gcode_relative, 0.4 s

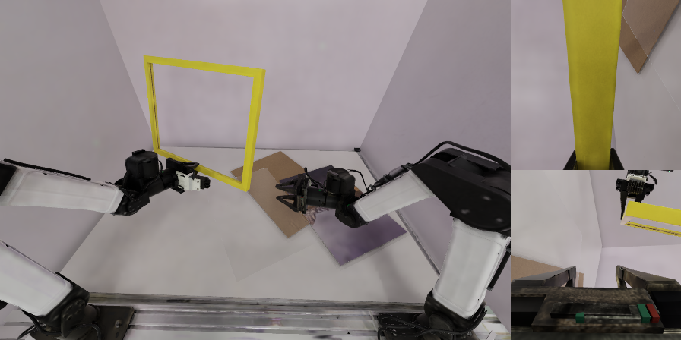R 336 -76 125, 32 93 -19, 17 15 97, 44. L 406 216 166, 82 -49 -28, -26 11 -96, 20. Camera -89 6 590, 76 0 -66, 2 -100 1

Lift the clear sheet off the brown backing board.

T1 G91 G1 X-38.5 Y-23.8 Z-6.0 A-4.2 B1.9 C-8.6 S44.5
T2 G91 G1 X-1.0 Y37.4 Z17.4 A4.2 B7.2 C7.1 S0.0
